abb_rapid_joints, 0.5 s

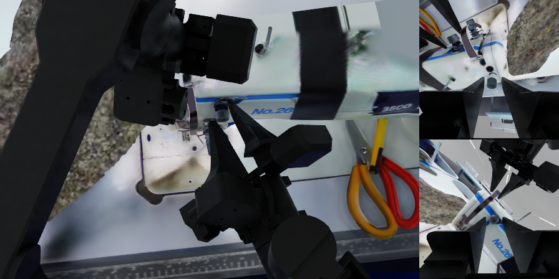R joints 41 72 21 49 24 -44, 323 -46 208, 96 28 -4, 23 -67 71, 31. L joints -29 118 130 -79 0 169, 405 3 247, 35 -20 -92, 33 94 -8, 31. Camera 85 -1 847, 32 -4 -95, -11 -99 0
T_ROB_R: MoveAbsJ [40.9,72.3,20.9,48.7,24.1,-44.0], vmax, fine, tool0;
T_ROB_R: g_MoveTo 30.7;
T_ROB_L: MoveAbsJ [-28.9,117.5,130.1,-79.2,0.3,169.0], vmax, fine, tool0;
T_ROB_L: g_MoveTo 30.6;

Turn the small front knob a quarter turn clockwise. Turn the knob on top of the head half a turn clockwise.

T_ROB_R: MoveAbsJ [41.4,61.9,14.6,44.6,21.5,-46.0], vmax, fine, tool0;
T_ROB_L: MoveAbsJ [-28.9,117.6,130.3,-79.1,0.5,150.8], vmax, fine, tool0;
T_ROB_L: g_MoveTo 26.7;
